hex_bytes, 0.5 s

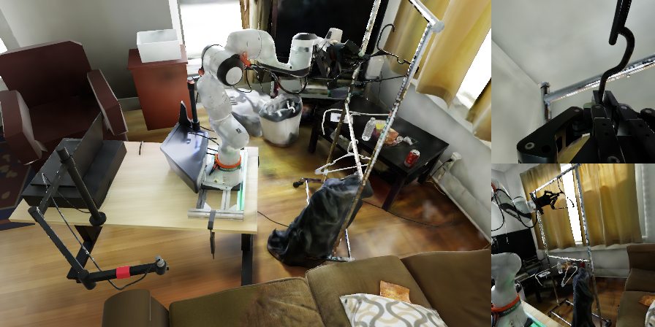R 469 537 1142, 55 -19 -81, 47 87 11, 6. Camera 1560, 0 70 72, 100 0 0

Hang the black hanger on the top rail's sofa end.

46E53FA0791AA3A788FF5
